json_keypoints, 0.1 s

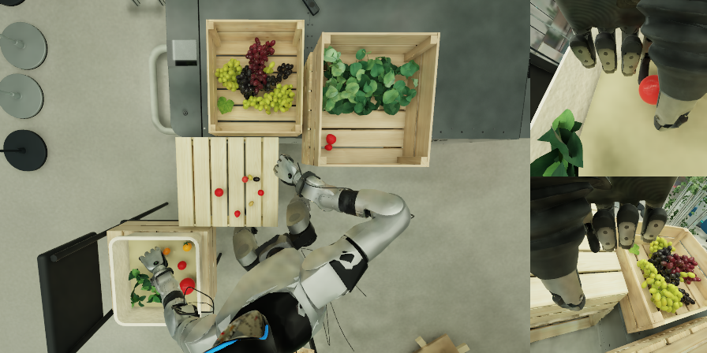R 172 -210 275, -15 -7 -99, 85 50 -16, 57, tips -15 57 143, -14 134 146, -20 81 88, -31 82 80, -48 89 77. L 153 426 182, -17 41 -89, 98 5 -17, 47, tips 4 63 144, 3 126 144, 11 84 89, 24 88 82, 39 94 78. Camera 252 -172 987, -8 6 -99, -56 -83 0
{"right": {"points": [189.1, -201.5, 393.3, 138.8, -229.4, 281.2, 204.5, -190.6, 268.7], "thumb": [-15.4, 56.7, 143.0], "index": [-14.0, 134.3, 145.7], "middle": [-19.9, 80.8, 88.3], "ring": [-30.9, 82.5, 80.3], "little": [-48.1, 89.3, 76.6]}, "left": {"points": [174.3, 376.3, 289.1, 186.4, 427.9, 176.3, 120.3, 424.3, 187.6], "thumb": [3.6, 62.7, 143.5], "index": [2.8, 125.6, 143.8], "middle": [10.7, 84.3, 89.3], "ring": [24.0, 87.6, 82.4], "little": [39.3, 94.3, 78.4]}}

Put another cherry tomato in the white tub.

{"right": {"points": [189.0, -201.3, 393.1, 137.6, -229.9, 281.2, 205.2, -189.9, 268.3], "thumb": [-15.6, 57.1, 143.0], "index": [-14.3, 133.6, 145.7], "ring": [-31.0, 82.4, 80.4]}, "left": {"points": [174.8, 376.1, 291.6, 189.3, 427.6, 178.4, 119.0, 423.7, 190.1], "thumb": [3.7, 62.9, 143.5], "index": [2.9, 125.4, 143.8]}}
